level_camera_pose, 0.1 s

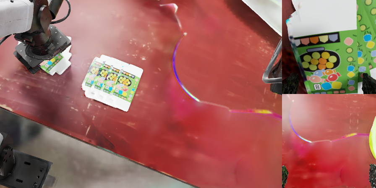R 334 394 184, 14 88 45, 96 -1 -28, 94. L -143 687 343, -1 99 11, 69 -7 72, 74. Camera 705, 14 93 35, 99 -15 0
R584599296514588545596499472094 L464672336499599511569493572074

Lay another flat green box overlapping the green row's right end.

L464670335498599511568494573075
